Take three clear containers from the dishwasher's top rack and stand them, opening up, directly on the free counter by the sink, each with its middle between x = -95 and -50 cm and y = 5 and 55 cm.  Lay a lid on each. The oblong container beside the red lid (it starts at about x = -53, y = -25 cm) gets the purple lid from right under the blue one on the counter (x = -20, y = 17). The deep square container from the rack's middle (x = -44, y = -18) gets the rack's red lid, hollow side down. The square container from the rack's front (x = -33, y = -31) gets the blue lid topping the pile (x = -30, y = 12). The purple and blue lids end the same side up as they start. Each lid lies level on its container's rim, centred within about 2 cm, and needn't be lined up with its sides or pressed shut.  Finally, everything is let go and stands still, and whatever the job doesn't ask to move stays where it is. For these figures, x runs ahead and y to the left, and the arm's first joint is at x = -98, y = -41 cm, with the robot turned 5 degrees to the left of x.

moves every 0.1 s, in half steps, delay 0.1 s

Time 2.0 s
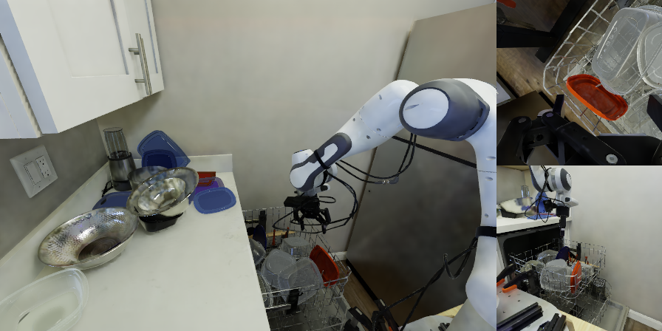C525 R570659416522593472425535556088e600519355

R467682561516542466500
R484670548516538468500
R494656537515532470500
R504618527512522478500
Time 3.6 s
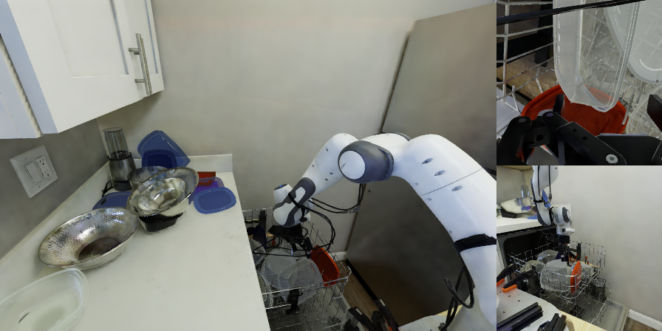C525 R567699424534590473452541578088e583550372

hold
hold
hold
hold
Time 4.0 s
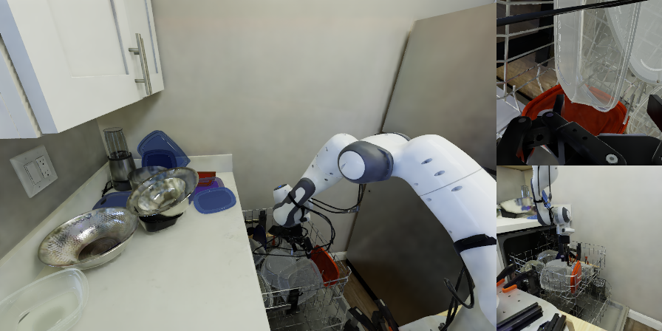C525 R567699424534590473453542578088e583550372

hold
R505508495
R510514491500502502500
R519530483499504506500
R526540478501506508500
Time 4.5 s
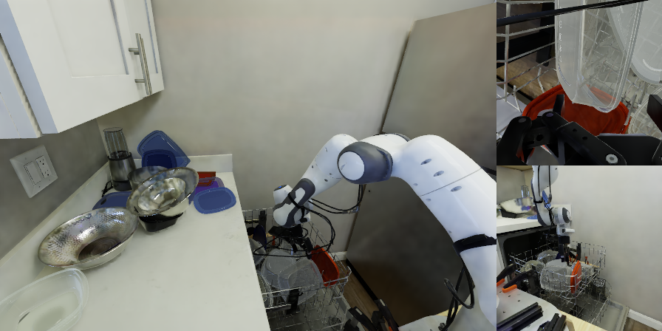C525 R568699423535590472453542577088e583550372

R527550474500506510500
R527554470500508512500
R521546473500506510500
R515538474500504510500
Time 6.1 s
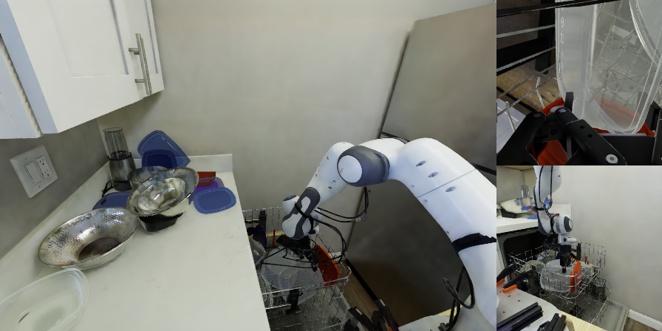C525 R575710418530591471455540579070e585554374

R494500497
R494500497
R494500497
R494490497
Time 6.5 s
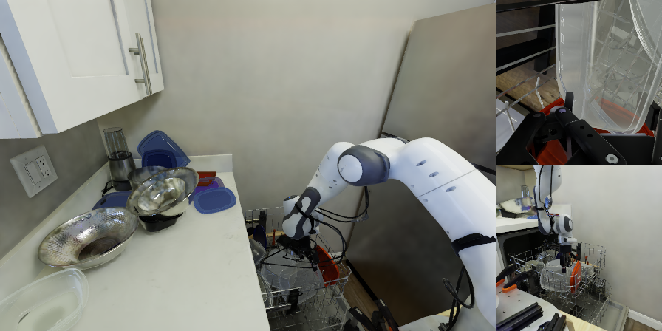C525 R575710418530591471454540579070e585553374

R494478497
R494456497
R496434499
R498406500500502500460
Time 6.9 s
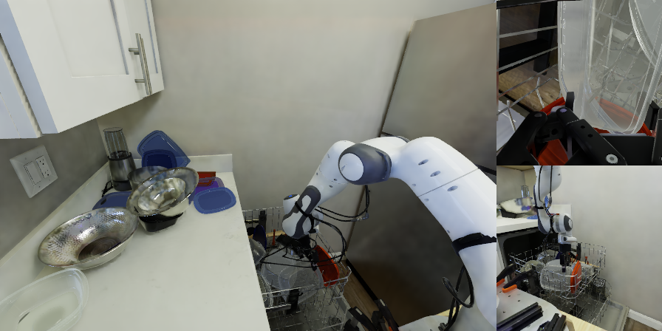C525 R574708418529591471453540579068e586551374

R500382500498502498460
R502354498497502495460
R503336494497500495460
R499320492497500495460
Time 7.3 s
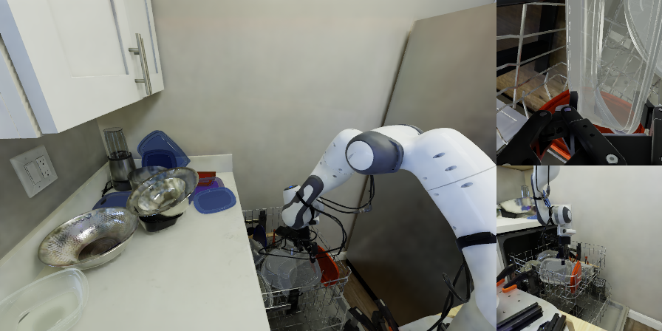C525 R572695419527592472453538579061e588542370

R493310493499500496460
R491318492
R494332487497502493490
R501370484497502493490
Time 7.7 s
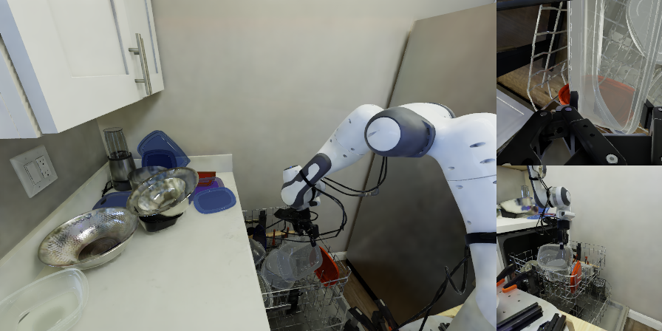C525 R569672420527592472452538579061e591528362

R505404485497502493490
R510442488497502493490
R512466490497502493490
R514480492497502493490
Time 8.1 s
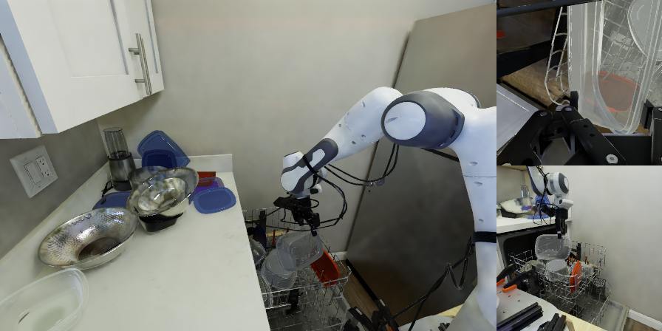C525 R568659418526592472452537579061e594521355

R513484494495500493490
R511482496497500493490
R511482498497502493490
R508482501499502494490
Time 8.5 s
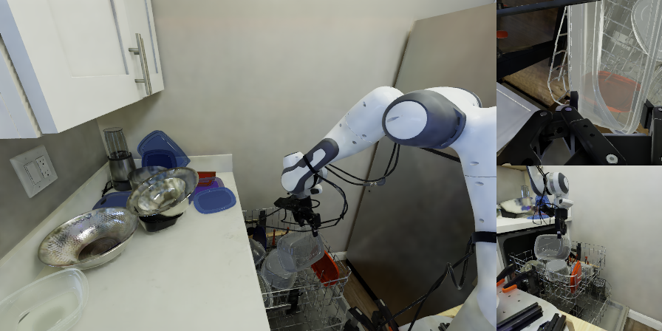C525 R568659417527592471452539579061e594520355

R507484505
R505490507
R503496507
R501500504
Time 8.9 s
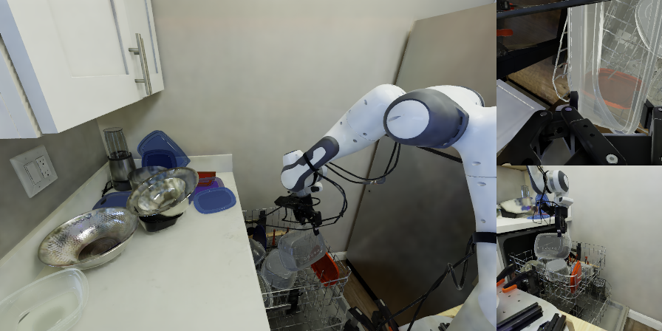C525 R569656417528591471453540579061e594520354

R500504502
R500504502
R500504502
R500504502
R500504502
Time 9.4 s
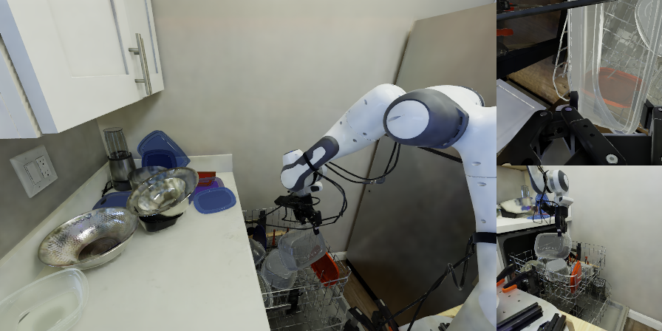C525 R569656417529591471453540579061e594519354

R500504502
R500504502
R502504502
R502504502
R502504502
hold
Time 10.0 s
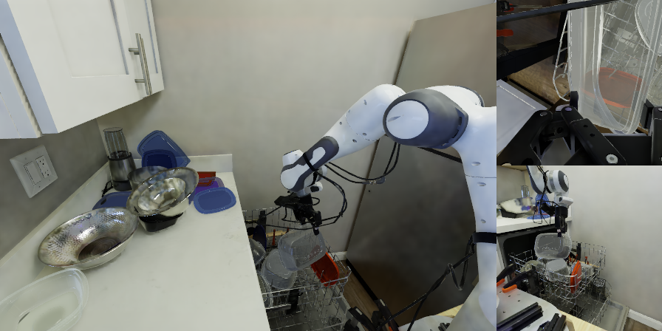C525 R569656417529591471454540579061e594520354

hold
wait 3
R487486494494494509490
R476470488491490519490
R452440472481478537490
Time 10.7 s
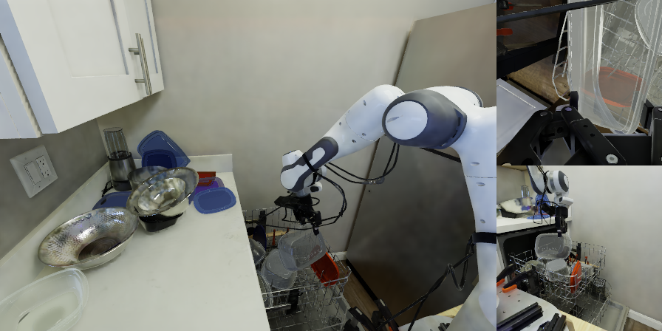C525 R569656418529591471453540579061e594520354

R433410454472472556490
R417376441469464572490
R408354434469458584490
R399346426476456591490
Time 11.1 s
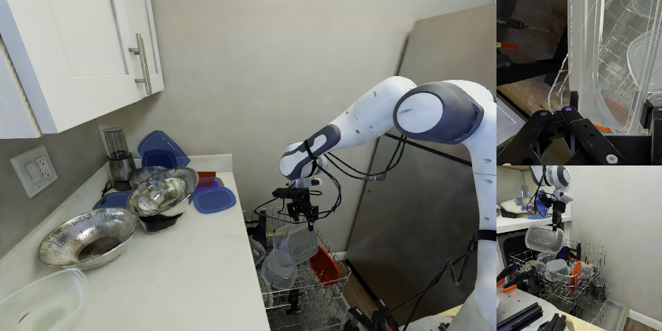C525 R558647413511592462435535567061e598516352

R394346419482456594490
R389358412490458596490
R388368408496460597490
R380384406502464596490
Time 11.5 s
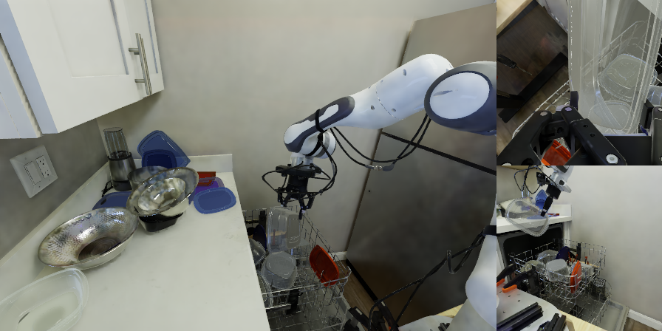C525 R540625404478585452413506549061e604509344

R376394408508470597490
R368412408514476596490
R365428410520480595490
R361452413527488590490
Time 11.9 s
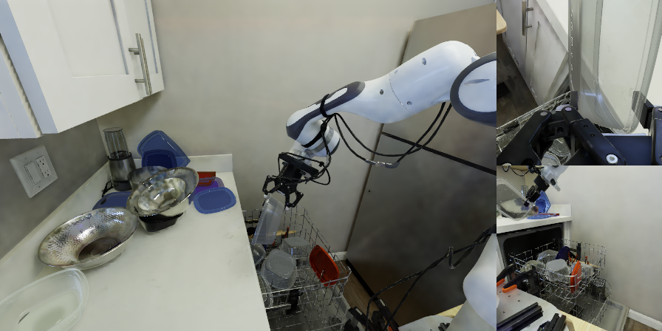C525 R518609391449567446414462534061e606505337

R357472421532496585490
R353494422536504575490
R352508426539510568490
R350524430541514560490
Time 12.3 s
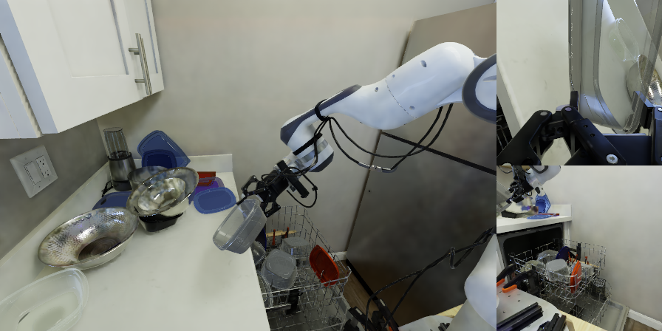C525 R493602378426544450439425525061e603505334

R351538434542516554490
R350550440541520548490
R351558446542522542490
R348564452541526535490
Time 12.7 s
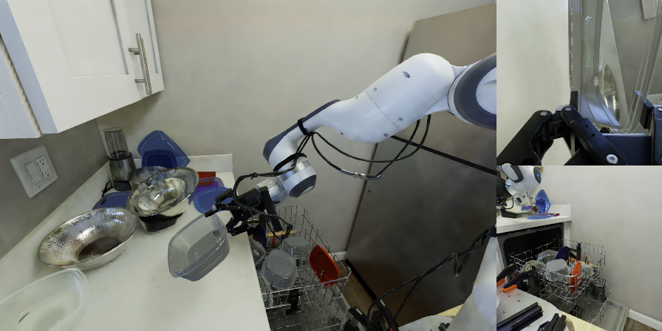C525 R469604365412527462466407513061e596508335

R345566457539526531490
R356566465531522520490
R369568472523516510490
R408570490514512502490
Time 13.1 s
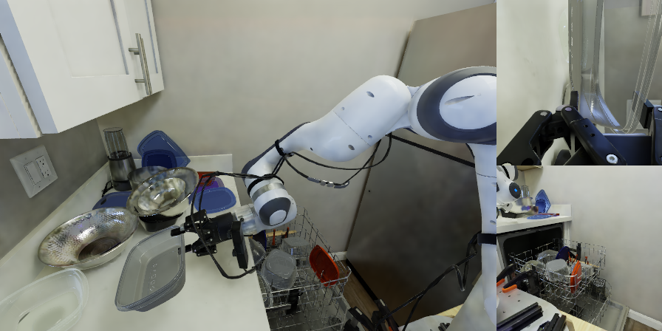C525 R447611354405516474483401501061e585515341

R444572507511510498490
R475562518509508495490
R492550523507508495490
R499534520507508495490
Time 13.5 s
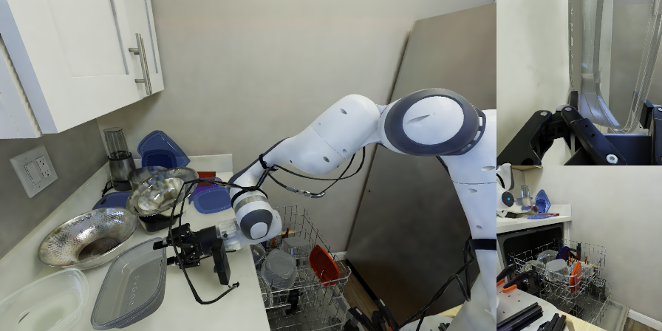C525 R438618352404515476485401499061e577523345

R501522516507506495490
R504516513507506495490
R506514511507506495490
R507516509507506495490
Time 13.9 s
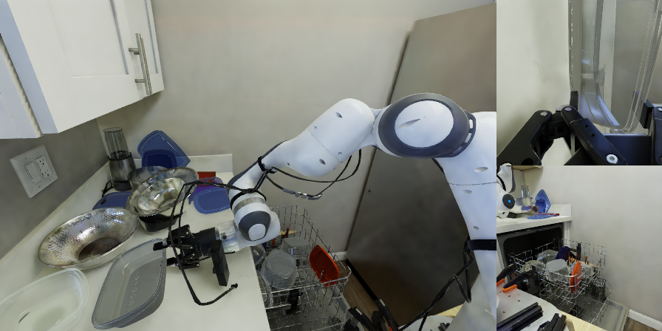C525 R437620353404514477486401499061e576525346

R507516509507506493490
R507516507505504495490
R506510503
R504506501
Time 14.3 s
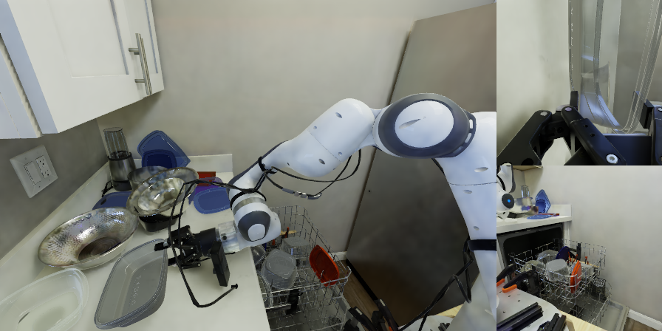C525 R437621354404517479484401497061e576525346

R504502499
R502500498
hold
hold
R500496498500500498527
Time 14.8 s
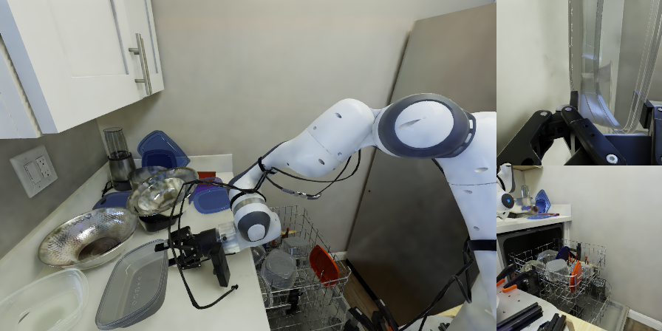C525 R438622354404517479483402496061e576525346

R498494498500500498527
R490488496501500496527
R485482495501500492520
R482492497503500480512
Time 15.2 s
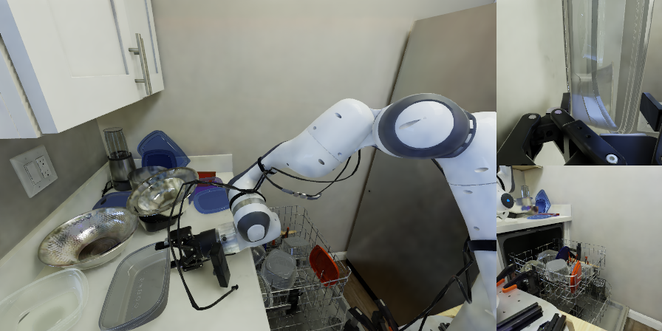C525 R437622354404519479482402496080e575525345

R484504497503500468500
R485514495505500458500
R485520495506498452500
R510514504505500460500
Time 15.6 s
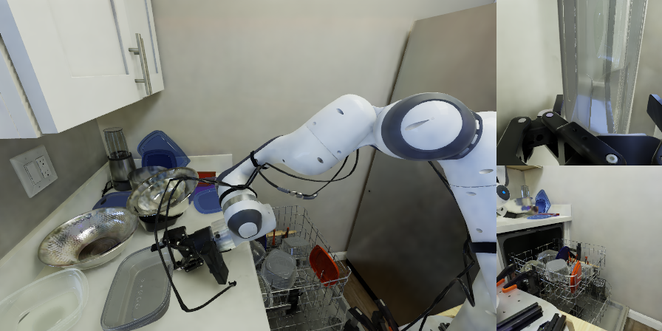C525 R436625353408534481467406491088e574524342

R534508512503502472500
R561504521499502484500
R583502526497502491500
R581498522497500495500
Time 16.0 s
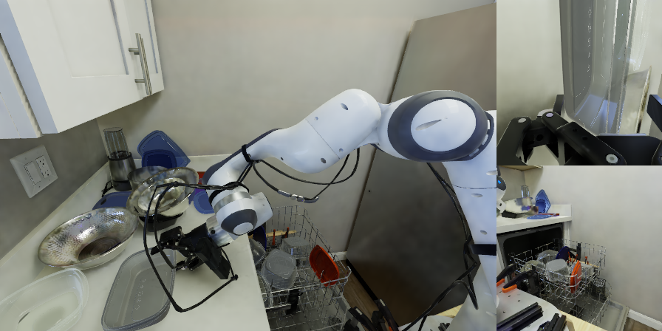C525 R439627354414548483454412489088e573523339

R573492512
R550486503494496501500
R533486496496496501500
R520486491496496501500
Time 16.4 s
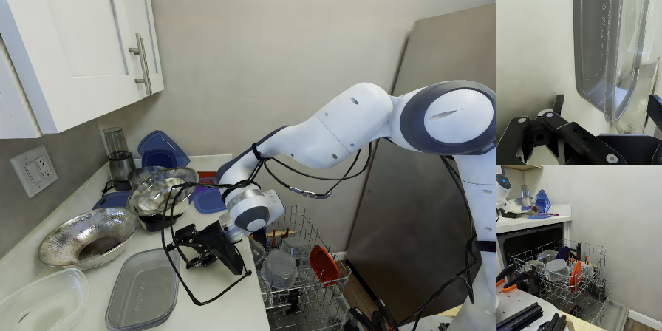C525 R447628357415550484452413489088e577519339

R514488490496496501500
R510488491494496501500
R510490491494496501500
R507490495496498501500
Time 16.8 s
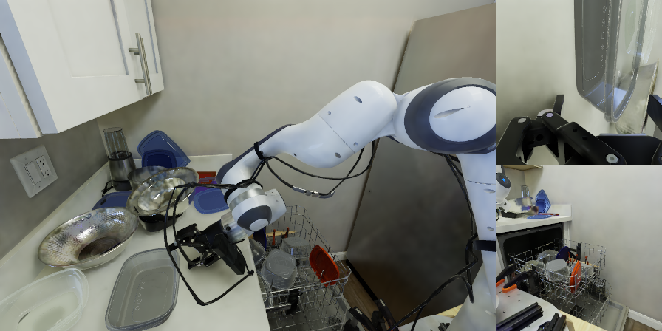C525 R448628357415550483452413489088e578518338

R507492497
R504494499
hold
hold
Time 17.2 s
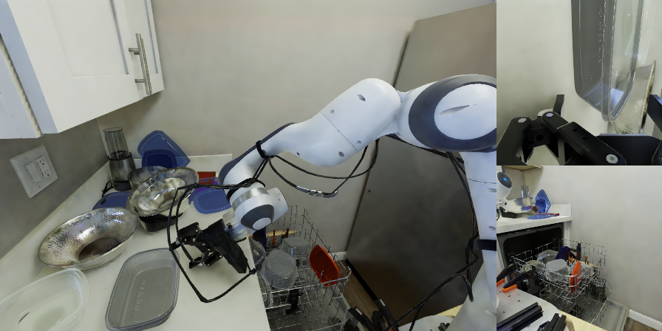C525 R449627356415549482452413490088e579517338

hold
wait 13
R516500511
R535496520
R573488539496500497500
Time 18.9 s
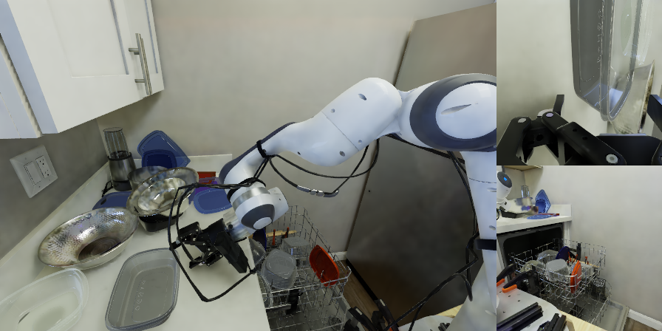C525 R450626357415549482452413490088e580516338

R605476550494500497500
R639466564486504485500
R664460571480510476500
R676466573474516465500
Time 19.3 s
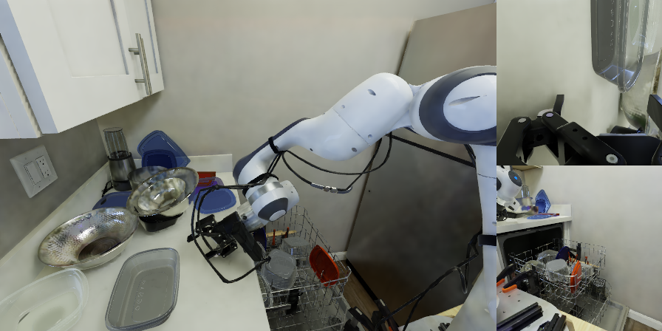C525 R463627367417552481448415493088e586513338

R679472569470520460500
R677490567467524454500
R673506568466530450500
R664530571467536446500
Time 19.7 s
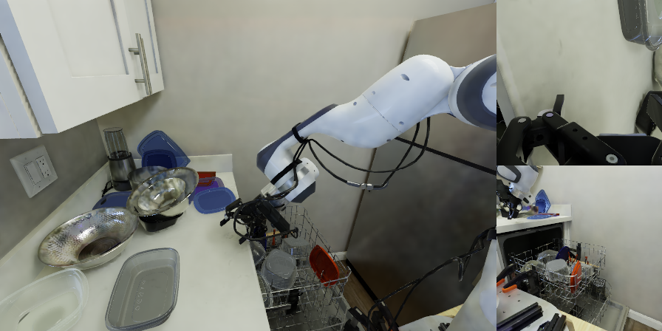C525 R488626381428567481431428509088e596506333

R656546571467540444500
R644568571471544442500
R634582572474548441500
R621598575478552439500
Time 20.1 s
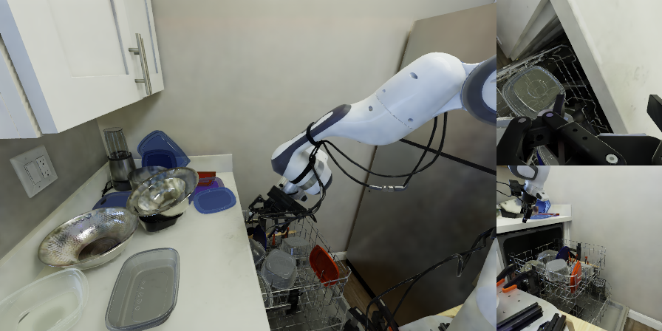C525 R512634393447583483417454533088e600505333

R610614580482556440500
R599626586492562442500
R588632590497566445500
R580634589510576455500
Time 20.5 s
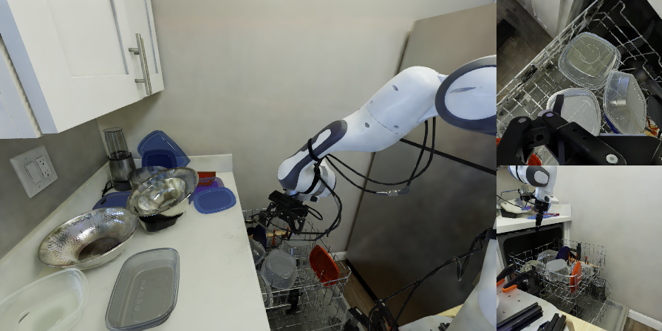C525 R532649404472595487420485559088e598509340

R576634590521584463500
R578632590531588473500
R584630589539588476500
R592628591547584484500
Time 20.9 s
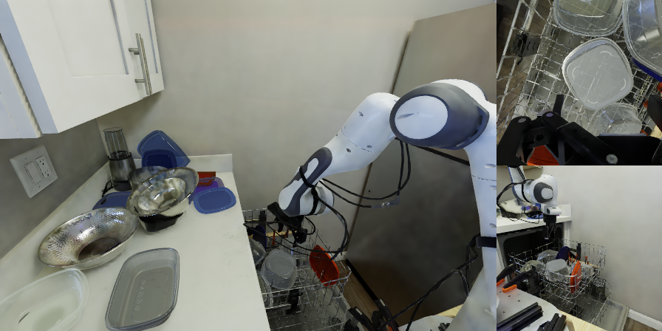C525 R545669417488599504449490586088e588518348

R598628594553580487500
R602628594558574496500
R605628599559568500500
R595622597548550502500
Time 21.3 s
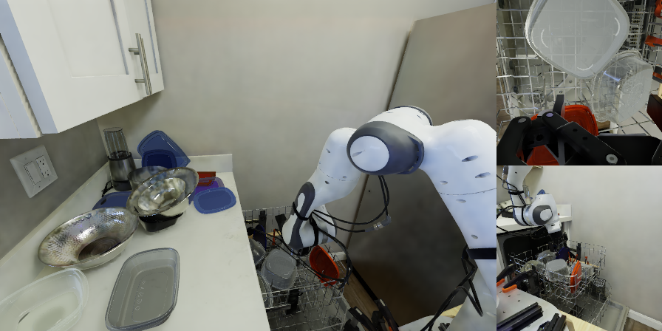C525 R560687428501595531485469594088e574534354

R582616591538534504500
R558592577523520506500
R541568566515512505500
R518536550510506504500
